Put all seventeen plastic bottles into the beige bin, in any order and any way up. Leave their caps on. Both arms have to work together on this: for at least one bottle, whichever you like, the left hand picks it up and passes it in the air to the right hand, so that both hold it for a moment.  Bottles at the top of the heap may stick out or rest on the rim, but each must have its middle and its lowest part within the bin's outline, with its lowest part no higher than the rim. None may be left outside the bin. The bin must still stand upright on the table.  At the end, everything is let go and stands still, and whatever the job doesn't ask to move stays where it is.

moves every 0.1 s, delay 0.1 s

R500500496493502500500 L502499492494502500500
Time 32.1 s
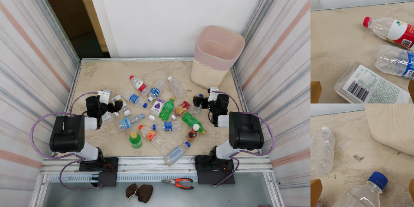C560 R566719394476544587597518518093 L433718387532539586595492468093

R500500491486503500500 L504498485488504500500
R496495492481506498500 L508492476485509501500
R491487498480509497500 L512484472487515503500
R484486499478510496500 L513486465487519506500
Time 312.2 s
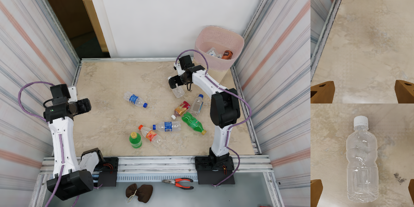C560 R531714412486589544593497537092 L403681352480581556595500533063

R499504499
hold
hold
hold
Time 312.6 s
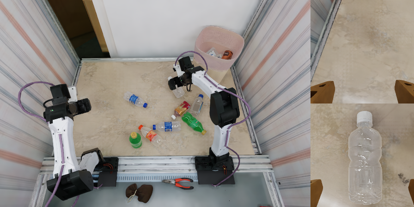C560 R530716411484589543592498539092 L403681352480581556595500533063

hold
R497509510502500500500
R492519521505499502500
R492529522504499501500
R493532518503499501500
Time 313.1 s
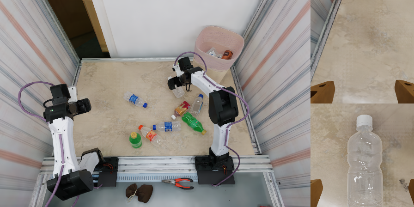C560 R529720414484588544592498539092 L403681352480581556595500533063

R495528513
R496523511502499500500
R496519510
R497518509
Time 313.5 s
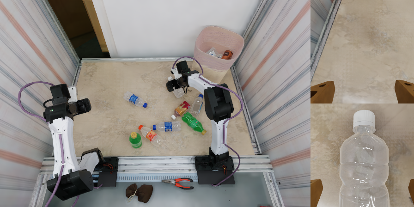C560 R528730417483588544592498540092 L403681352480581556595500533063

R498517506500500500500
R498517503499500500500
R499512501499500500495
R499507501499500500495
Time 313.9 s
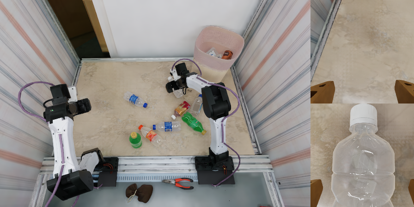C560 R527735419483588544592498540091 L403681352480581556595500533063

R499502500500500500492
R499502500500500500492
R500502500500500500492
R500502500500500500492
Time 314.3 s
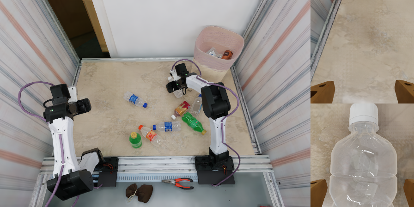C560 R527736419483588544592498540080 L403681352480581556595500533063

R500502499499500500492
R500502499499500500492
R500502499499500500492
R500501499499500500492
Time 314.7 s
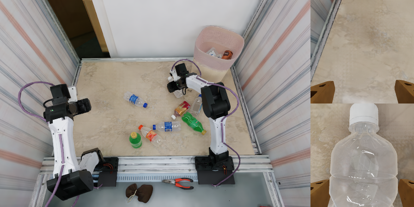C560 R527736419483588544592498540068 L403681352480581556595500533063

R500500500500500500492
R500500500500500500492
R500500500500501499492
R500500500500501499492
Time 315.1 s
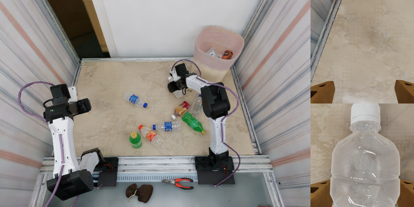C560 R527736419483588543592498540061 L403681352480581556595500533063

R500500500500501500495
R500500500500501500506
hold
hold
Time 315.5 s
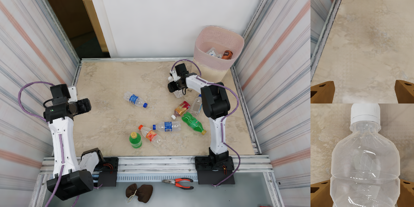C560 R527736419483588543592498540060 L403681352480581556595500533063

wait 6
R503492493496500498500
R506485485493500496500
R508469487494501495500
R509454491497502495500
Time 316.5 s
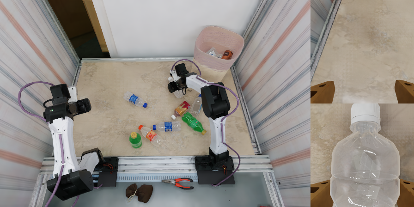C560 R527736417484590541592498540060 L403681352480581556595500533063

R511434497502503495500
R512417502507504495500
R511426502508503496500
R511421501510504497500
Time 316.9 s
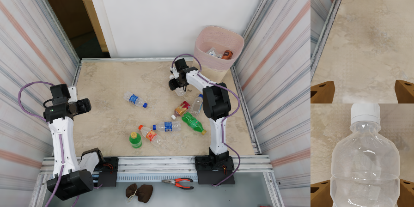C560 R529726417489591539592495538061 L403681352480581556595500533063

R513422498509504496500
R515415498510505496500
R513427498510504497500
R514423496511504497500
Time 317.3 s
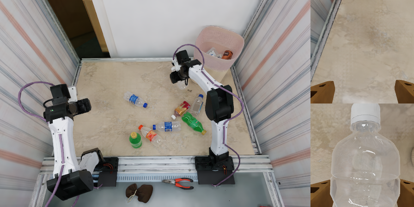C560 R531707420493588548593489534061 L403681352480581556595500533063

R517421495511505496500
R519412498512505496500
R517427496511504497500
R520428495511504497500
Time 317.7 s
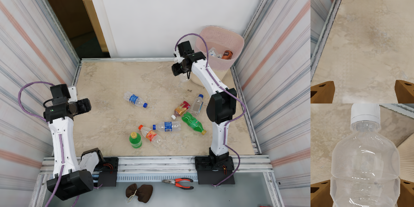C560 R533692422496583555594484531061 L403681352480581556595500533063

R525429494511505497500
R527419502515505499500
R527416509518504500500
R525443505513504499500
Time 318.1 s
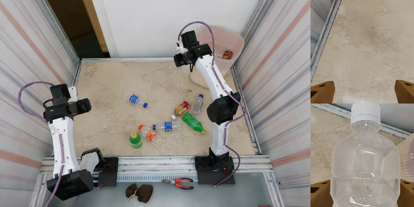C560 R535669425496574567595482525061 L403681352480581556595500533063

R520470501506503497500
R513495497500501496500
R510495496500500496500
R510494498501500497500
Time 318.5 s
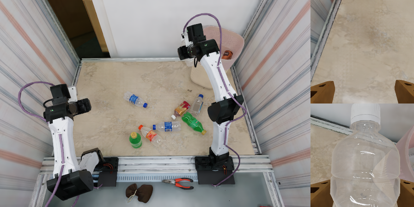C560 R538663426498570571596481522061 L403681352480581556595500533063

R510493498501501497500
R509493498
R508493498
R505492499
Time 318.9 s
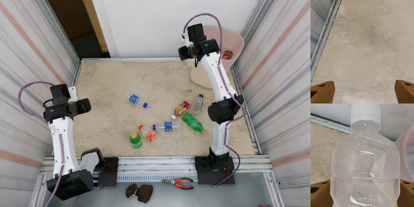C560 R540663426499571570595479522061 L403681352480581556595500533063

R502492499
R500492499
R500493499
R500494499
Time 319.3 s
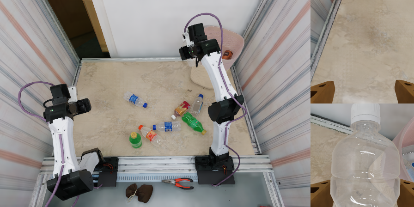C560 R541663426500571571595478522061 L403681352480581556595500533063

R499495499
R500496499
R500496498
R500496499
R500496499
R500496499
R500496499
R500496499
R500496499
R500497499
R500498499
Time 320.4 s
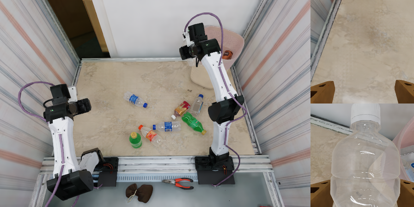C560 R541662426500570571595478521061 L403681352480581556595500533063

hold
hold
R499503501
R499503501
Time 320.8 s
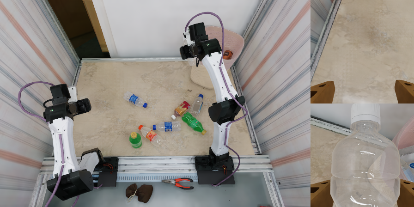C560 R541661425500570572595478521061 L403681352480581556595500533063

R499503501
R510496501500501498500
R521488500500503497500
R534474508505505497500
R542469517509506496500
R543485523507506495500
R539504526502506494500
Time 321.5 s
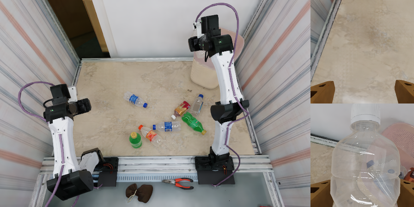C560 R554642427505557582597476511061 L403681352480581556595500533063

R536513528500505494500
R535514531501505495500
R537514531502505495500
R537511533504505496500
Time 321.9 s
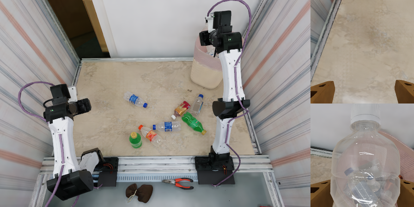C560 R565641432512554583596473504061 L403681352480581556595500533063

R524510531504503497500
R522515533504502497500
R524521534502503497500
R530527536501504497500
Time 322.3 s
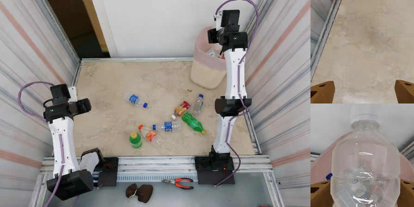C560 R576641437518551584595470497061 L403681352480581556595500533063

R534534534499505497500
R533541532496506496500
R530546530494506496500
R520540527495505496500
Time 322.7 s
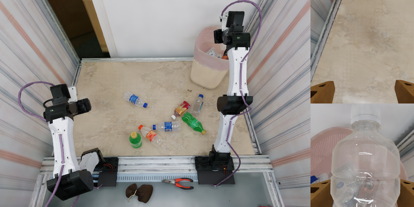C560 R587647442525552582594468492061 L403681352480581556595500533063

R518545521492505496500
R517546515490506496500
R517546512490506496500
R516555511487506496500
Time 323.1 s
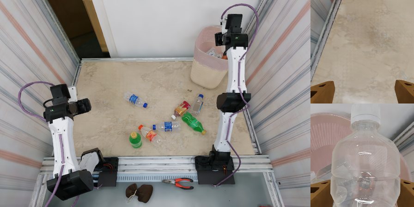C560 R592656446531556577593464489061 L403681352480581556595500533063

R515562509485506497500
R511564508484506497500
R509568507483505498500
R506565506484504499500
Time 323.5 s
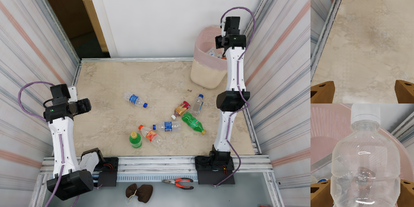C560 R595665447536560571591461487061 L403681352480581556595500533063

R502562504485503500500
R501551503488503501524
R501542504490502501524
R501532504493502501514
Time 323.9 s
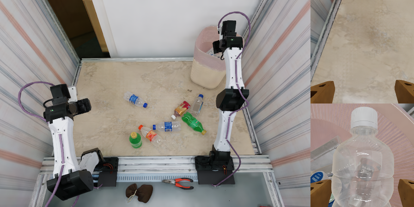C560 R596672446537565566591460489077 L403681352480581556595500533063

R500530504493502500500
R497516510500502501500
R495502516506502501500
R496493520510499505505
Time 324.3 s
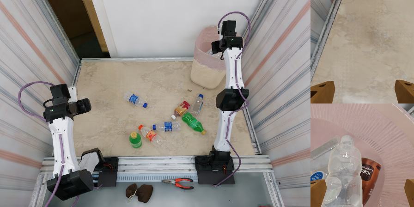C560 R596672446537565566591460489083 L403681352480581556595500533063

R497485522514497509505
R499474518516495513507
R500467511516494515505
R493460491512496515500
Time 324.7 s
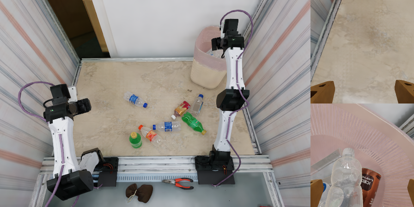C560 R596667450533560573593466487091 L403681352480581556595500533063

R482456475508497515500
R471458466504496513500
R466468463501496512500
R464485466496495511500
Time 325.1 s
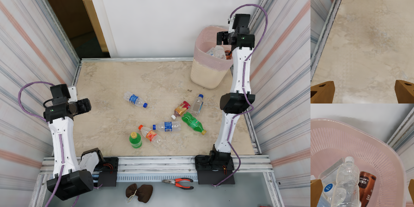C560 R595651443527555579596477484092 L403681352480581556595500533063

R464499468493495511500
R467505470492496510500
R470506471491496510500
R475504477493497508500
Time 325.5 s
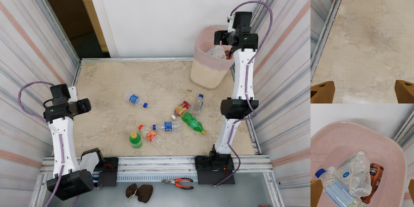C560 R587644432521557579598484486092 L403681352480581556595500533063

R472494474497497509500
R468484468500496509500
R472486473500496508500
R480492484500497506500
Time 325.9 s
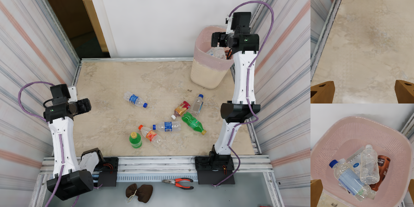C560 R580639424516559579599489488092 L403681352480581556595500533063

R489507497497498505500
R491518504494498504500
R491519505494498504500
R491517505495498503500
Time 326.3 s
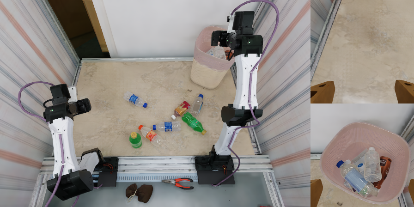C560 R578635420515556581599491488092 L403681352480581556595500533063

R492515506496498503500
R494514507496498502500
R497514506496499501500
R499510504
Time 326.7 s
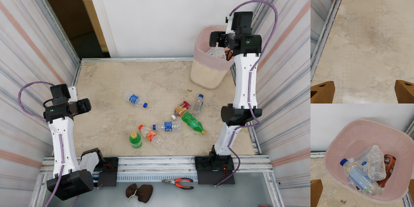C560 R576637421512559580599493490092 L403681352480581556595500533063

hold
R500496499
R500495499
R500495499
R500495499
R501495499
R501495499
R501496499
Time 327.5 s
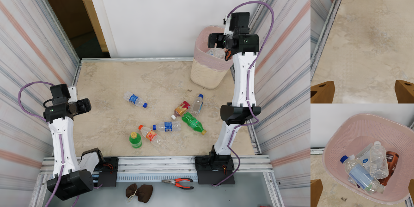C560 R576640422511561578599494491092 L403681352480581556595500533063

R501497499
R501498499
R501498499
hold
R501498499
R501499499
R500501497500499499500
R498503495499498499500
R496506491498496498500
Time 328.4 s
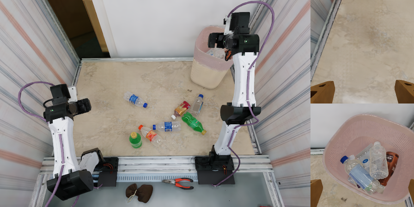C560 R576640421511562578599493491092 L403681352480581556595500533063

R494504488498494498500
R491504485498491497500
R488505483499489497500
R486511480498487497500
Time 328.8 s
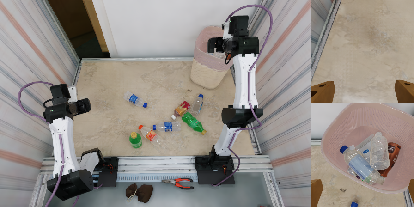C560 R575645417510567574599491494092 L403681352480581556595500533063

R484514478498486497500
R483516477498484497500
R482520475498483497500
R482525472497482498500
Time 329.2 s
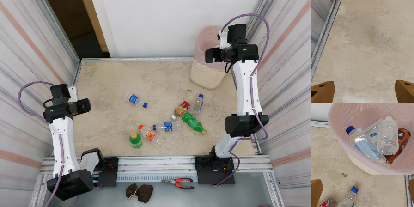C560 R572653407504573568599489506092 L403681352480581556595500533063

R482529469497482498500
R481532466497481498500
R481535464498481499500
R481538462498480499500
